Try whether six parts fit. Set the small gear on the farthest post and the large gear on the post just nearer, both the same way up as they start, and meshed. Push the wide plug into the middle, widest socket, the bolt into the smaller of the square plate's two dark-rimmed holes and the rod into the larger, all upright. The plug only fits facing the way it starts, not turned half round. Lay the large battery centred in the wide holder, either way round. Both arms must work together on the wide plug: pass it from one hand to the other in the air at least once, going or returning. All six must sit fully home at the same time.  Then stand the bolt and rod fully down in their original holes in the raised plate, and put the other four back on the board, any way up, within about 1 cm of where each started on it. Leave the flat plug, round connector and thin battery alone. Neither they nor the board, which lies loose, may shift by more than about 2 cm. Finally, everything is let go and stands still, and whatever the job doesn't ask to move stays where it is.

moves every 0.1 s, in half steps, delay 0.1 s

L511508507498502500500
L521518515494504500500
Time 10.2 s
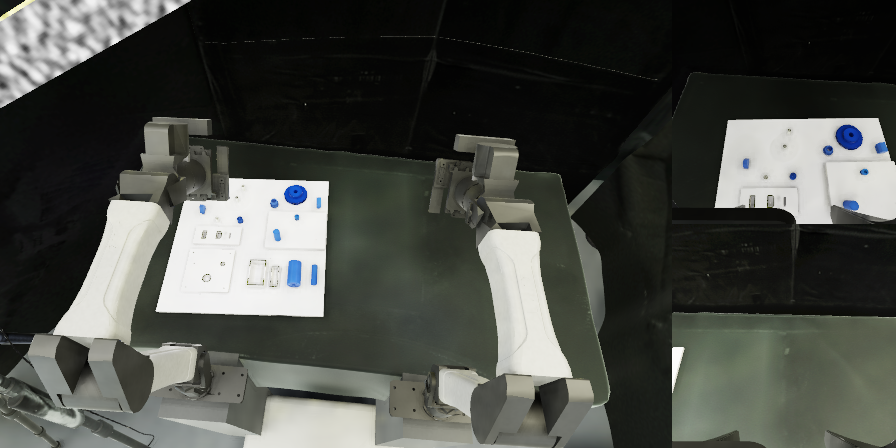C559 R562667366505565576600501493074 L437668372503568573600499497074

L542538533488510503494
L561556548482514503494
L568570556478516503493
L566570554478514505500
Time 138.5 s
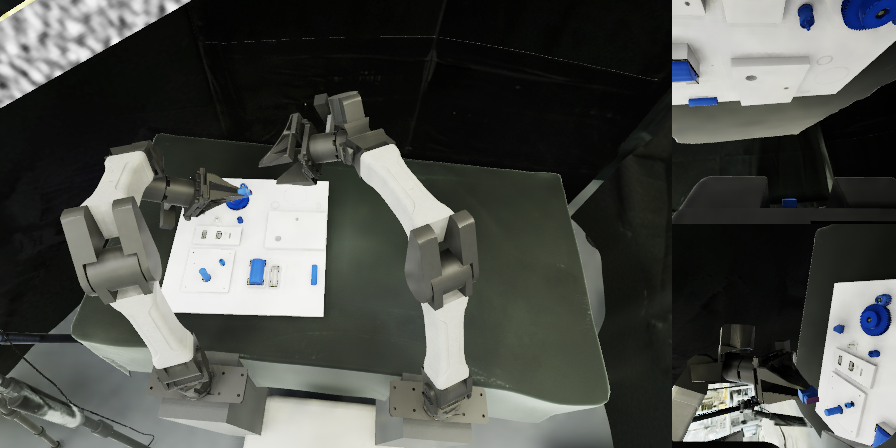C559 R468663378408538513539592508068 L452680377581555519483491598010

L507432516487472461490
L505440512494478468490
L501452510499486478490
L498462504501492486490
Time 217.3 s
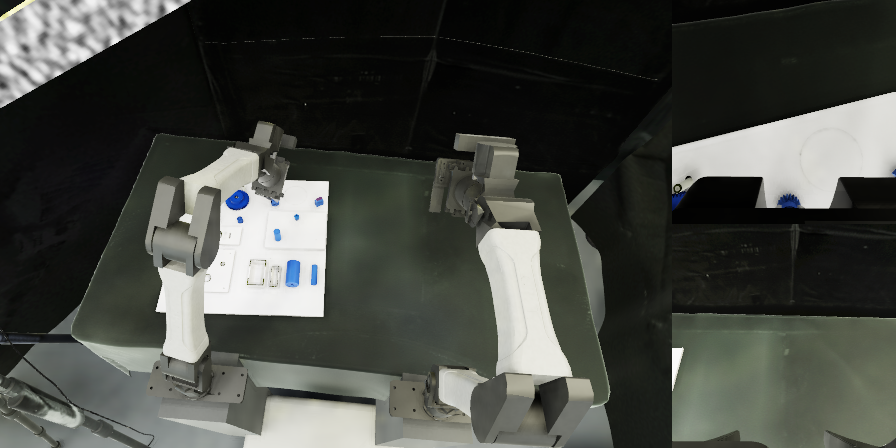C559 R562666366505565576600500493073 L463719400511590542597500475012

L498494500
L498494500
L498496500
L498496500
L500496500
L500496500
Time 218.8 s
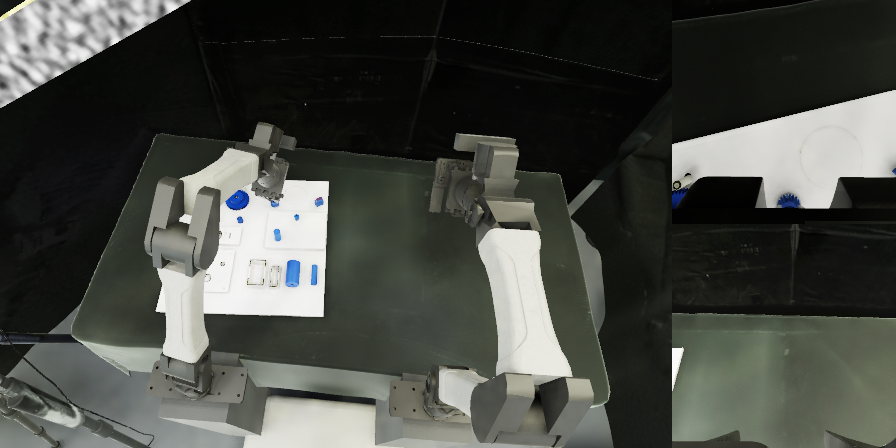C559 R562666366505565576600500493073 L463719399511590542597500475012

hold
L500500500498500502514
L500500500498500502514
L500500500498500500513
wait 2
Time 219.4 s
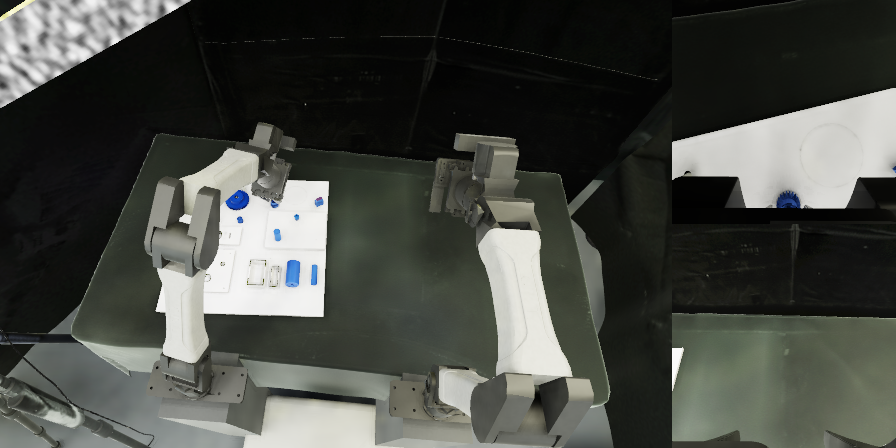C559 R562666366505565576600500493073 L463719399511590541597500475026

L502498504
L502498504
L500488504
L500478502
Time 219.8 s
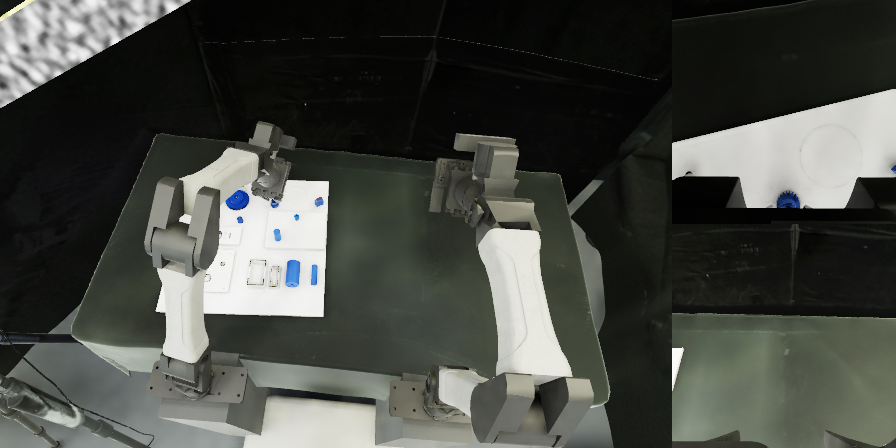C559 R562666366505565576600500493073 L463718399511590541597500475026

L492454501
L486436497500498500500
L447448490500488500509
L409464486500478500509
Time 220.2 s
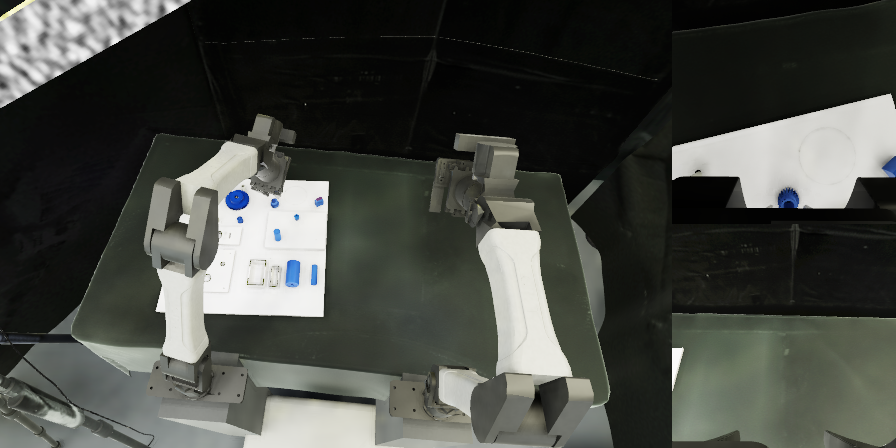C559 R562666366505565576600500493073 L463713400510590542597500476027

L389486484500474500512
L390510477496474502505
L418522476494480502507
L439520482496486500500
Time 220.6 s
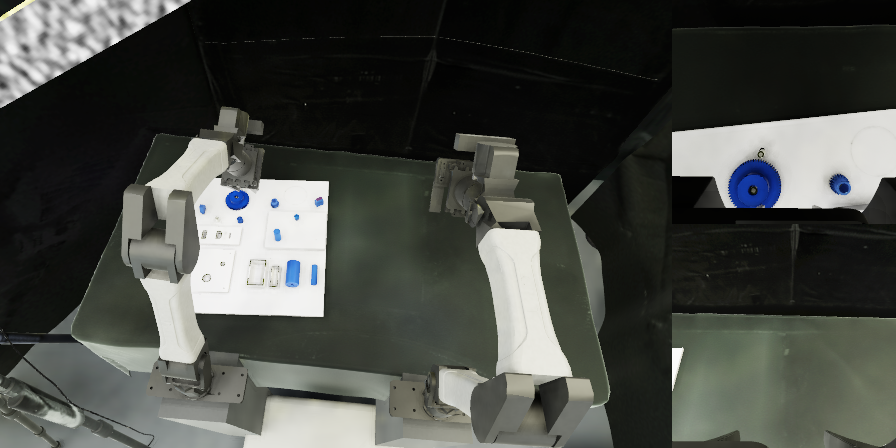C559 R562666366505565576600500493073 L445708399504590543600500490041

L461510491500492500500
L472504496502494500500
L482500497
L490500499
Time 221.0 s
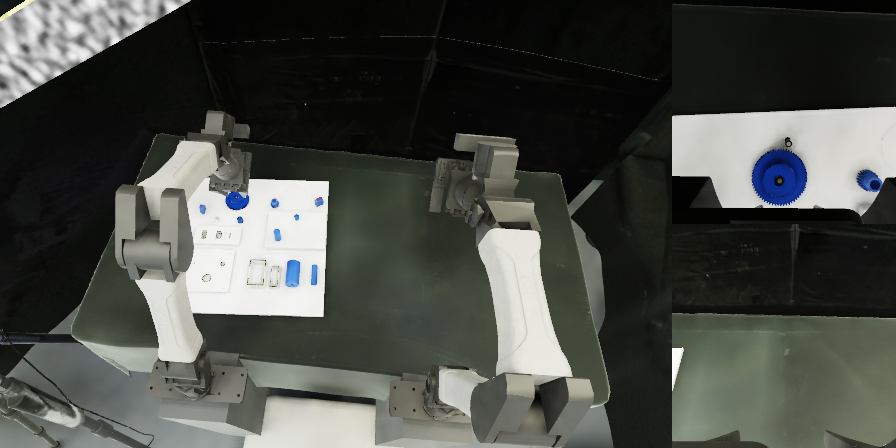C559 R562666366505565576600500493073 L440710397502591541600500495043

L494500498
L496502498
L496502498
L496502498
L496502498
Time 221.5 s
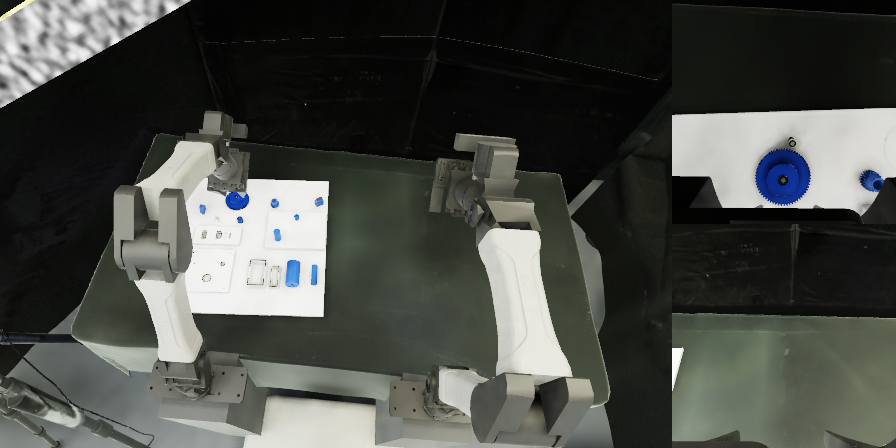C559 R562666366505565576600500493073 L439710397502591542600500496043

hold
hold
hold
hold
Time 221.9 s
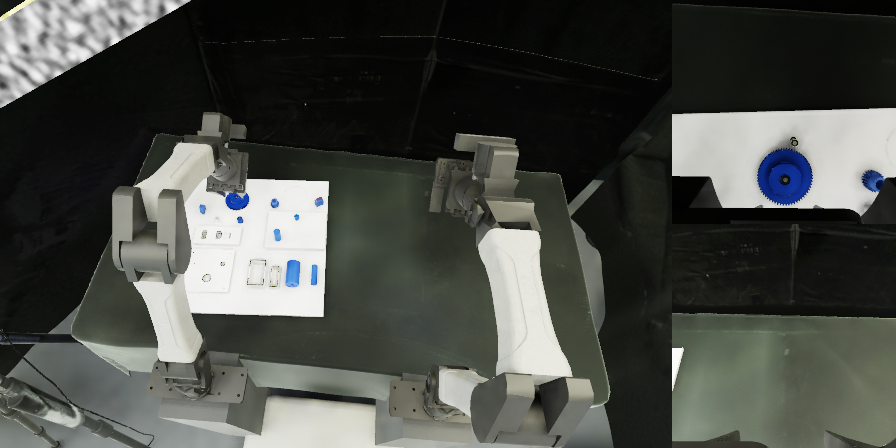C559 R562666366505565576600500493073 L438710397502590543600500496043

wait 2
L500506504
L499514510
L497522520
L498532526
L498542528498500502500
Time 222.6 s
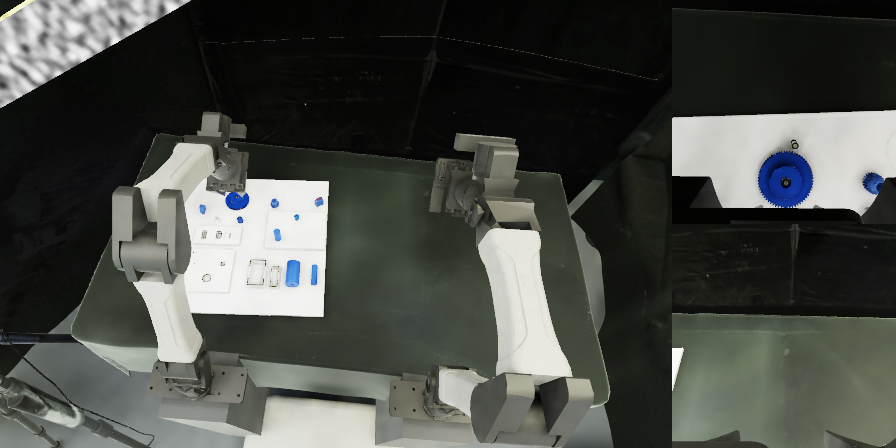C559 R562666366505565576600500493073 L438710398502590544600500496043

L498548528
L498546524
L499540520
L499532518
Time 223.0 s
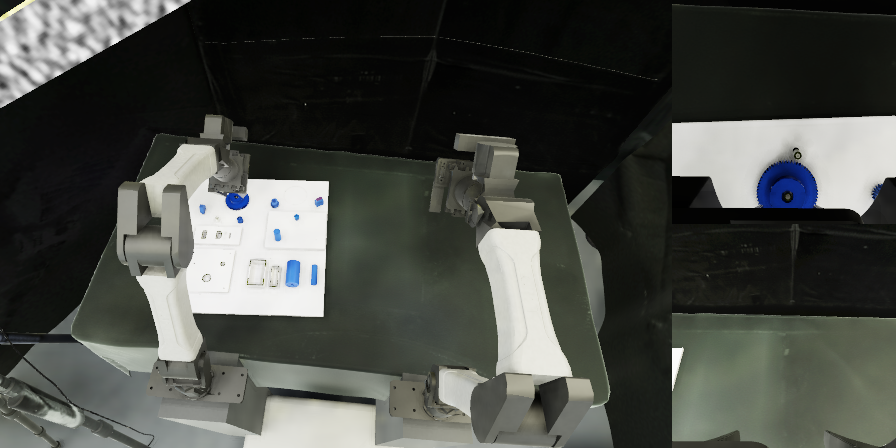C559 R562666366505565576600500493073 L438715400502590543600500496043

L499530514
L499530510
L500532506
L500532504494498500500
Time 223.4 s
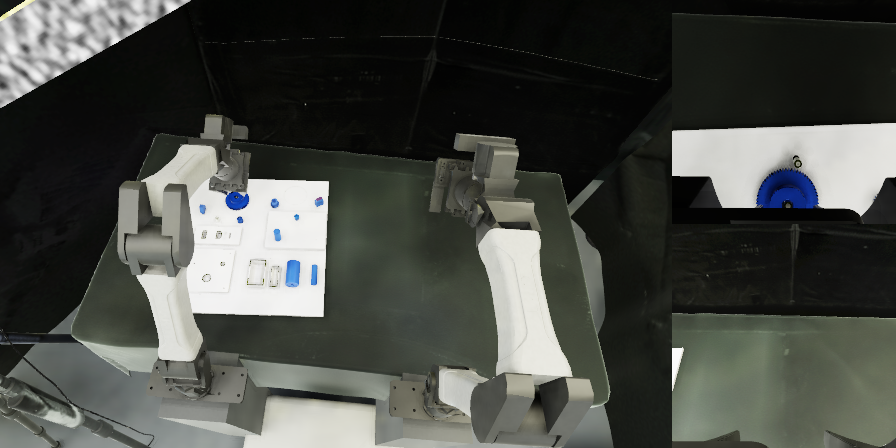C559 R562666366505565576600500493073 L438715402502589545600500495043

L500532502494498500500
L500532502494498500500
L500532500492500501500
L500528498492498501500
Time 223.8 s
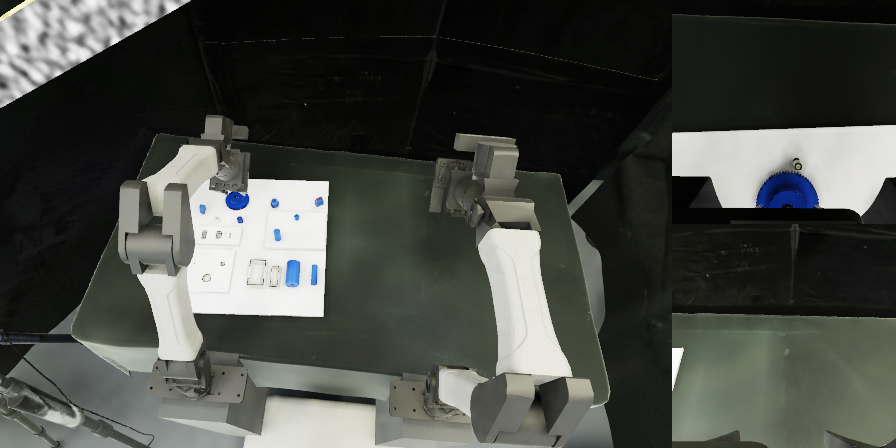C559 R562666366505565576600500493073 L438716402502589545600500495043

L500514500
L500496504
L498492504
L498494502
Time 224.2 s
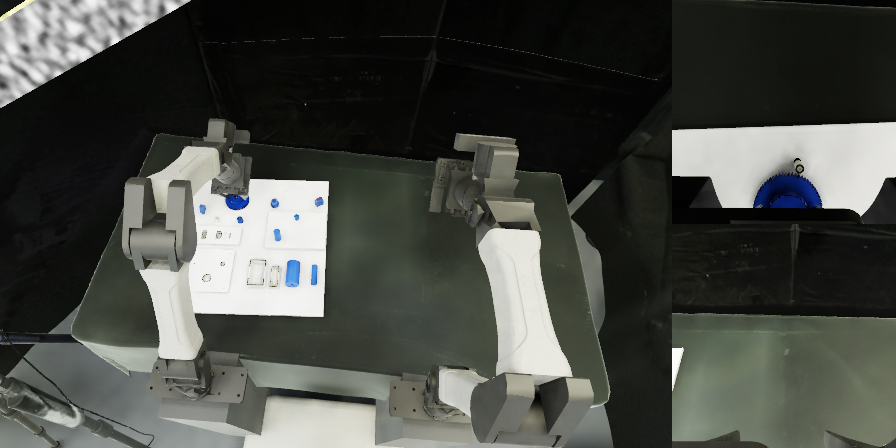C559 R562666366505565576600500493073 L438719402502590543600500495043

hold
hold
L500502496
L500502496
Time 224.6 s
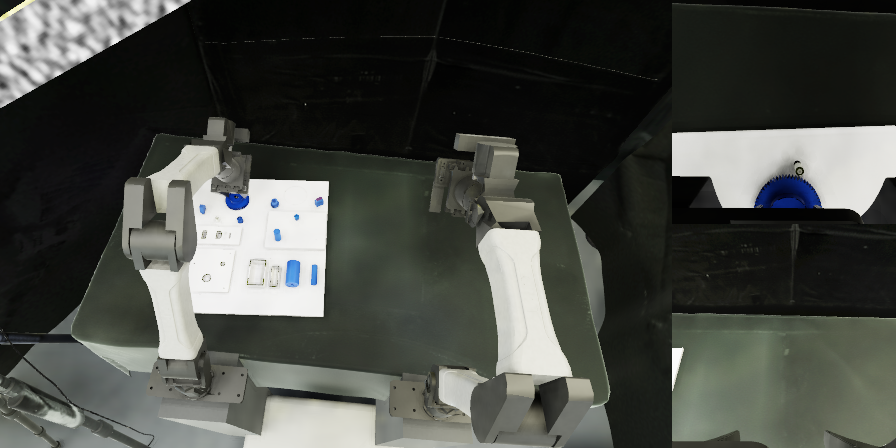C559 R562666366505565576600500493073 L438719402501590543600500496043

hold
hold
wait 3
L500502500
L500502500500502500476
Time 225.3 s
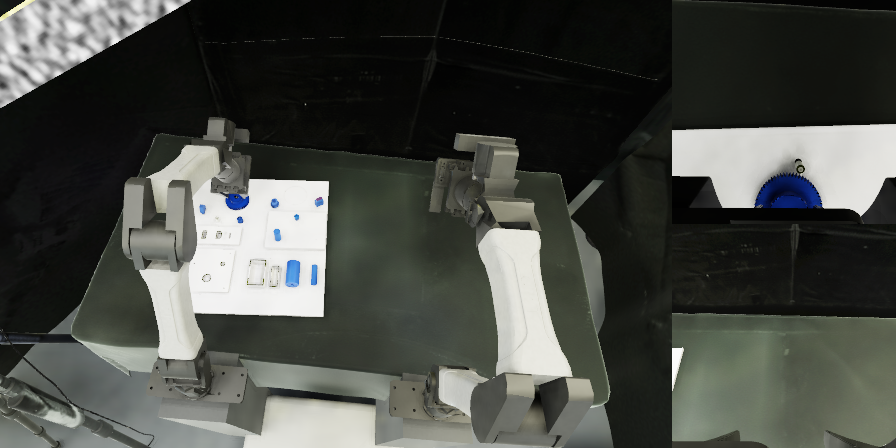C559 R562666366505565576600500493073 L438719402501590543600501496043

L500502500500502500477
L500502500500502500487
L500502500500502500491
L500502500502502500491
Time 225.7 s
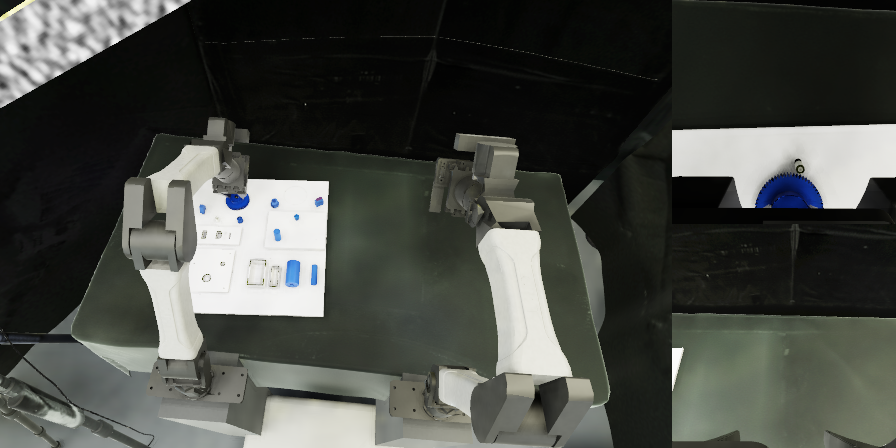C559 R562666366505565576600500493073 L438719402501591543600501496029

L500502500500500500491
L500490500
L500476500
L500460500
L500446502
L520430505502504500490
L540418505502508500490
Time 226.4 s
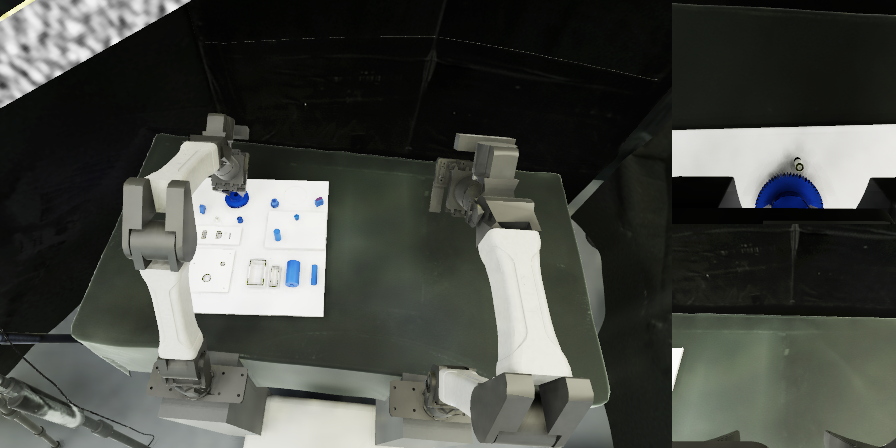C559 R562666366505565576600500493073 L438716402501591541600501496029

L583430510504518500490
L625450512504528500490
L649476506500534500490
L649496504494532500490
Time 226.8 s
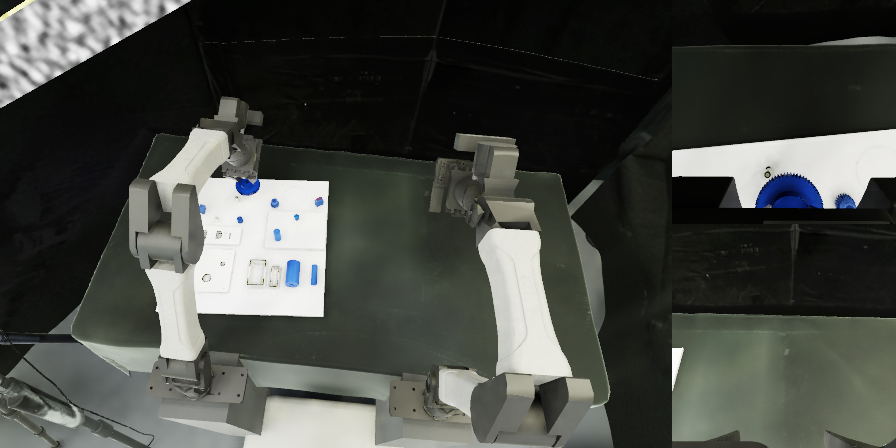C559 R562666366505565576600500493073 L450706406505589545599501487029

L627510503492528501490
L606512503494526500490
L576522497494518500490
L558532496496512500490
